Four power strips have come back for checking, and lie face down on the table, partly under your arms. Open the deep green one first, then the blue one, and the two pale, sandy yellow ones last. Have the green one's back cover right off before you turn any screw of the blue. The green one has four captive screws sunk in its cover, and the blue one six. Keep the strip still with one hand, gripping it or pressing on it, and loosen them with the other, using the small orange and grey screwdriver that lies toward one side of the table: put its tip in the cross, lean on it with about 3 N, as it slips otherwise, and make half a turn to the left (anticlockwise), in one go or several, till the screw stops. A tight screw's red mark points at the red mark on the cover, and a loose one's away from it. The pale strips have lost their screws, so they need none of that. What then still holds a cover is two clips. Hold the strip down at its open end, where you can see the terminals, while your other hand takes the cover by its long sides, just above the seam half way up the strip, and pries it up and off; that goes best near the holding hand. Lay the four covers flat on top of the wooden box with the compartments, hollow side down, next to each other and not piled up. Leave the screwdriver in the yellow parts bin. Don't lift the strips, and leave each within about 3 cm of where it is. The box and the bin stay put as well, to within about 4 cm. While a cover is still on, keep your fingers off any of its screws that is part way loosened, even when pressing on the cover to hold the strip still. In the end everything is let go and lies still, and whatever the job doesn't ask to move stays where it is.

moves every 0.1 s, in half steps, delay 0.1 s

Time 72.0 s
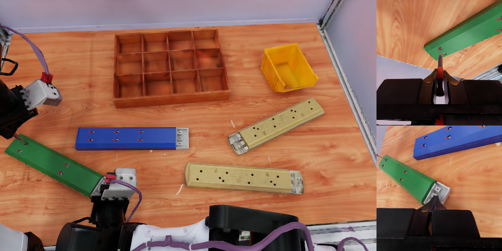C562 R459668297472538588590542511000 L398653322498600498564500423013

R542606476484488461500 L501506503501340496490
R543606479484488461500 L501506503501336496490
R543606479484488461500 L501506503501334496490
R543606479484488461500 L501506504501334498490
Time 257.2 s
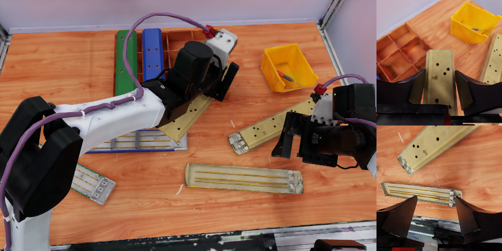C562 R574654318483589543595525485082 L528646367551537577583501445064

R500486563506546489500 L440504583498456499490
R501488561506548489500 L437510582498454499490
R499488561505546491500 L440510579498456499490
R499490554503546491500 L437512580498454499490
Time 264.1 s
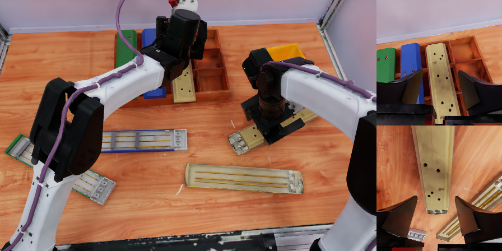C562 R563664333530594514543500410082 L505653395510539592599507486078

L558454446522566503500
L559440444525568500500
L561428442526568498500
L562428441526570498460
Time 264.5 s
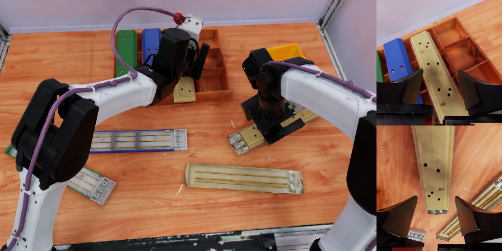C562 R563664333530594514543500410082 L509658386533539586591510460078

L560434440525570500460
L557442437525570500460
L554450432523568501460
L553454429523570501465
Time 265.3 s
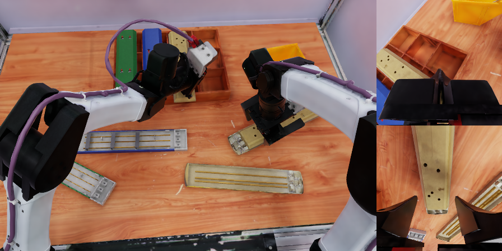C562 R563664333530594514543500410082 L520659368574535557555519418000

L542460424523568501500
L539466420520570503500
L541468417518570502500
L538474411515570505500
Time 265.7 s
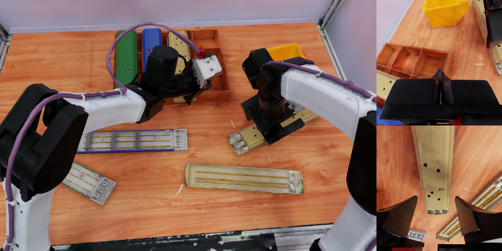C562 R563664333530594514543500410082 L525659360586534538530525408000

L538478411515570505500
L537476413515570505500
L542474413516572503500
L545480410514572503500
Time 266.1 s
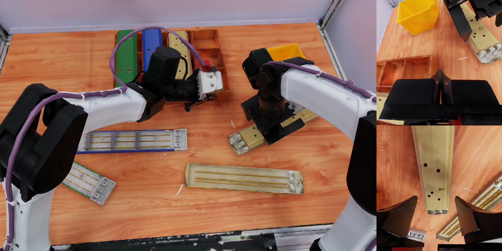C562 R563664333530594514543500410082 L528660352592536516504531405000

L540494406509572505500
L537508403506572508500
L531520401503572509500
L526524397501572511500
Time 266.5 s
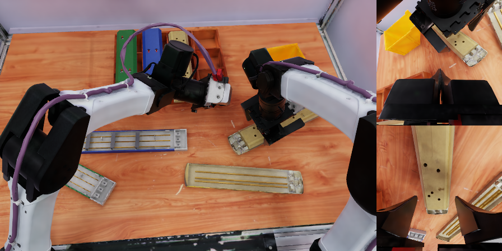C562 R563664333530594514543500410082 L535659344591540489473539412000

L523524394499572510500
L518524394497568509500
L513522399495564509500
L504520406491554508500
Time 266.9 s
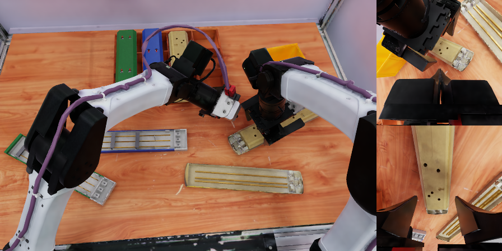C562 R563664333530594514543500410082 L539662337584546470450542424000

L497520421488542504500
L491520434485530501500
L491516444484522499500
L496508454487518496500
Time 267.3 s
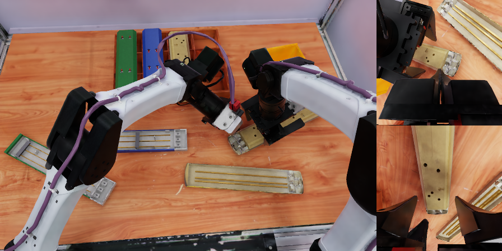C562 R563664333530594514543500410082 L539668332576551459437539432000

L501502458487516494500
L504496461487516494500
L506498462487516494500
L506498462485514493500
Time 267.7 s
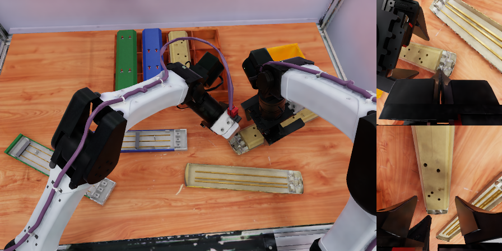C562 R563664333530594514543500410082 L539671331574551457435540435000

L504494463485512493500
L502486463485510493500
L503482465485508493500
L501482466483508494500
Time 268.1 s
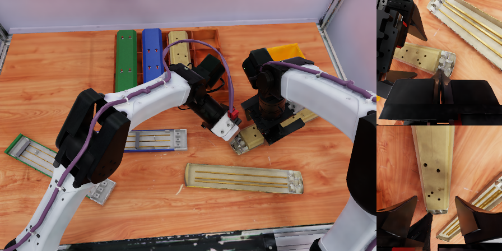C562 R563664333530594514543500410082 L539671330574551456434540436000

L501484466483508494500
L502484469485508495500
L503486478489506494500
L504488487493504496500
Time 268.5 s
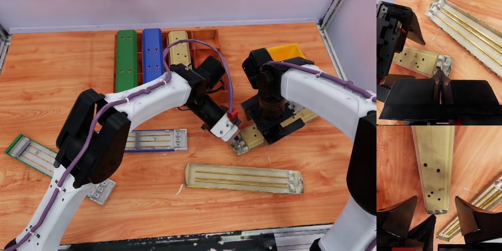C562 R563664334530594514543500410082 L539670327573548452433538436000

L502494494
hold
hold
L499504504
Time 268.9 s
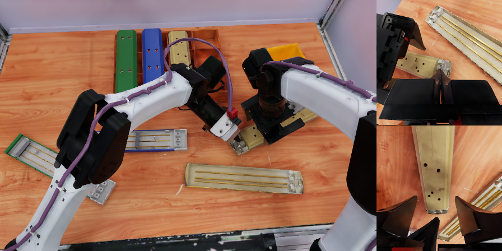C562 R563664334530594514543500410082 L540669326573546450433537436000

L499504504
L499502504
L499502504
L499502504
L499502504
hold
R500502500 L498512506
R500506500 L499522510
R500508500502498501500 L499528510
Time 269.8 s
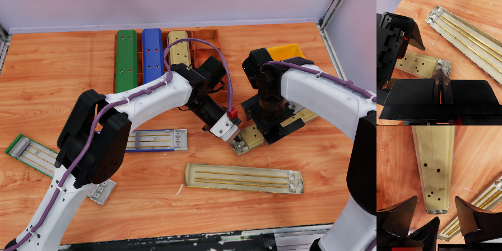C562 R563664334530594514543500410082 L540670326573546449433537436000

R500510500 L500528506
R498514499 L500520506
R499516497 L500514506
R499522496500498500494 L500518506
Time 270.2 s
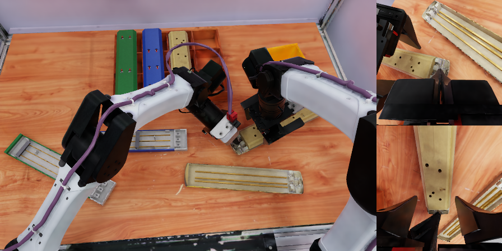C562 R563664334530594516543501410082 L540673326573546449432536436000

R503528492500498500494 L499524504
R501530490498498499495 L493530502501498503500
R503526491 L489536501500498506500
R502520494 L485538499499498510500
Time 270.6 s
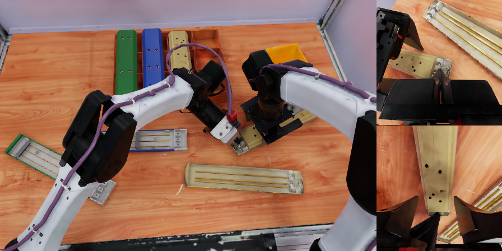C562 R563666334530594516543502410077 L541674326573545449433538436000

R503518492 L483542501500496513500
R501520490 L479548499499496515500
R502520488 L477552501498496518500
R503518491 L477552501500496519500
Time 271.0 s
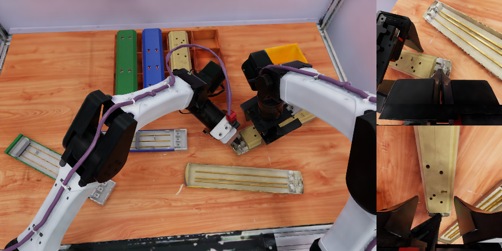C562 R563667335530594517543502410077 L541674326574545449433538436000

R503518491 L478552501500496519500
R503516491 L478552503501496517500
R501514490 L478552503501496517500
R501508496 L478552503501496517500
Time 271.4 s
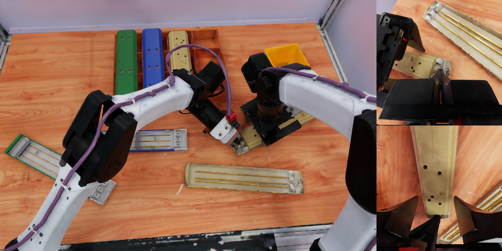C562 R563669333530594515544501410077 L541674326574545449433538436000

L478552503501496517500
L478550503501496517500
L480548504501496517500
L480546504503496518500
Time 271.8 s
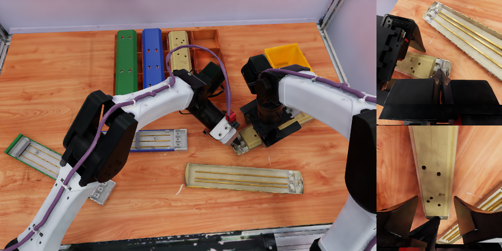C562 R563669334530594516544501410077 L541674326574544448433538436000

L480546504503496518500
R501500498500500500460 L474564502501494522500
R501500498500500500460 L472576501500494525500
R501500498500500500460 L468588500499494529500
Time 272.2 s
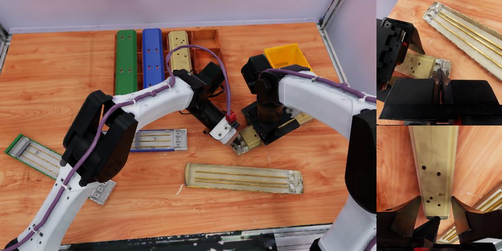C562 R563669334530594516544501410063 L541674325574543448433538436000

R501500498500500500460 L470584503501494530500
R501500498500500500460 L468592502500494532500
R501500498500500500460 L466598501499494534500
L464604501499492535500
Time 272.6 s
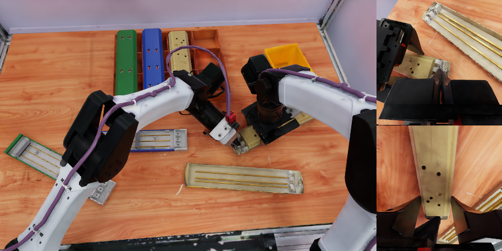C562 R563669334530594516544501410063 L541674325573543448433537436000

L462610500498492537500
L460616499500492538500
L460622499499492540500
L458624499499492540500
L458624499499492542500
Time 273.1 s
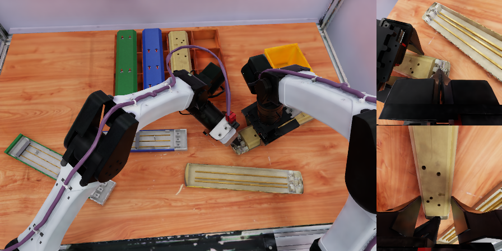C562 R563669334530594516544501410063 L541674325574543448433537436000

L458624499499492542500
L458624499499492542500
L458624499501492540500
L458624501501492540500
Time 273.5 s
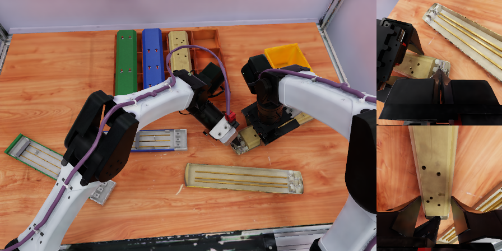C562 R563669334530594516544501410063 L541674325574542447433537436000

L458624501501492542500
L456624500501492542500
L458624499501492542500
R498492499499500504490 L458624499501492540500
R497484501498500506490 L458624501501492540500
R495476503497500509490 L458624501501492540500
R491468503497498514490 L456624498501492542500
R489460507496498520490 L458624499501492542500
R488454511495498521490 L458624499501492542500
R488454511497498520490 L458624501501492540500
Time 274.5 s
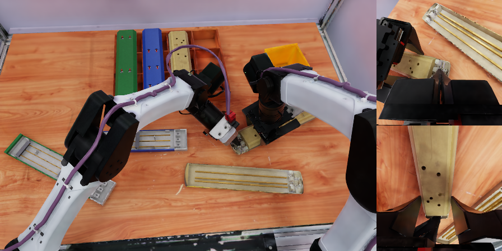C562 R563668334525596513544501410063 L541674325574542447433536436000

R489460509499498515490 L458624501501492540500
R487468506501498511490 L458624501501492540500
R487470508503498509490 L458624499501492542500
R489470509503498509490 L458624499501492542500
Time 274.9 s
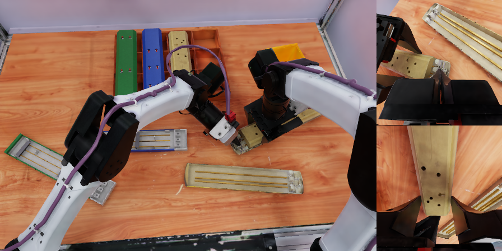C562 R563667334523596512544501410063 L541674325574542447433536436000

R489470509503498509490 L458624501501492542500
R489472509504498508490 L458624501501492540500
R489476507504498506490 L458624501501492540500
R494482506 L458624501501492540500
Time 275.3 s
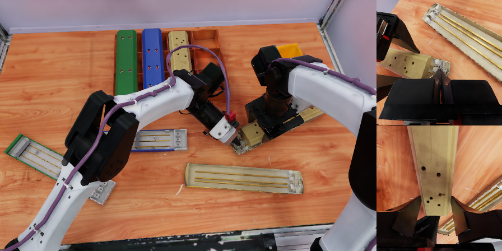C562 R563665334520597511544501410063 L541674325574542447433536435000

R496492505 L456624498501492542500
R503500503 L456624498501492542500
R506504502 L456624498501492542500
R506504502500502494490 L458624501501492540500
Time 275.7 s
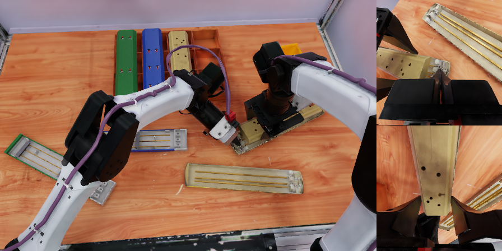C562 R562663335517598513544504410063 L541674325574542447433536435000

R506504502 L458624501503492541500
R506504502 L458624499503492541500
R508504503 L456624498501492542500
R508504503 L456624498501492542500
R506504502 L456624500501492542500
R504504501 L456624500501492542500
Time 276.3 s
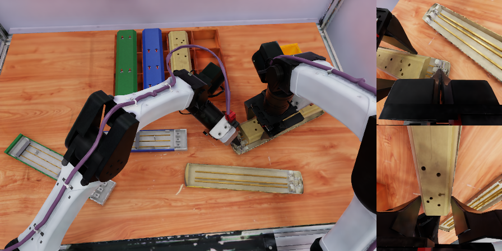C562 R562663335519597514544504410063 L541674325574542447433536435000

R503506499 L458624501501492540500
R501506498 L458624501503492541500
R501506498 L458624499503492541500
R501506498 L456624498501492542500
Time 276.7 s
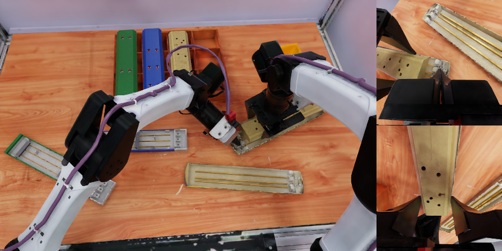C562 R562663335520597514544504410063 L541674325574542447433536435000

R499506497 L456624500501492542500
L456624500501492542500
L456624500501492542500
L458624501501492540500
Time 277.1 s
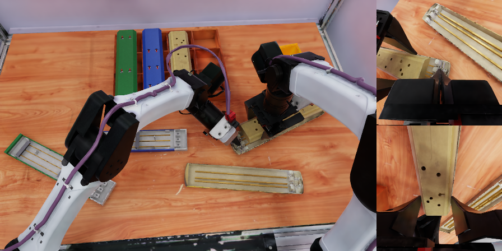C562 R562663335520597513544503410063 L541674325574542447433537436000

L464594501501494534500
L471564499502496526500
L477538499500496519500
L482510498500498513500
L488480498500498506500
L490458499499500502500
L489430501
L489402501
L494388506
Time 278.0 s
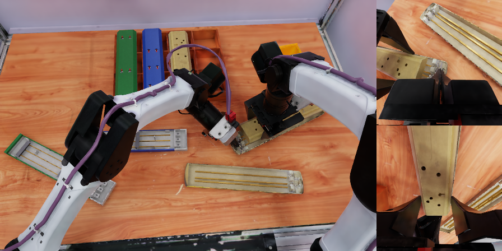C562 R562663335520597513544503410063 L540672324572544446431532435000

R505468491499506496490 L489366503506500494500
R510434482499512491490 L481346500506500494500
R509434486501512492490 L482356503508500490500
R508404494504510489490 L457346496508494488500
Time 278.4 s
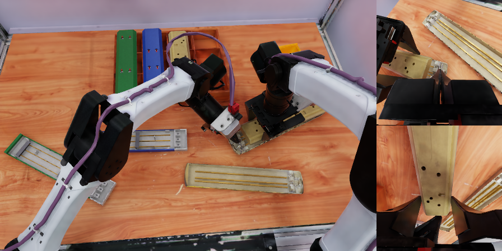C562 R562659333523597510541500409063 L538662325571545446431530434000

R510384495504508487490 L428350482508490490500
R510398495504506489490 L435376480505492491540
R503404503506492487490 L436390485505480491540
R499420502503480486490 L436416483502468494540
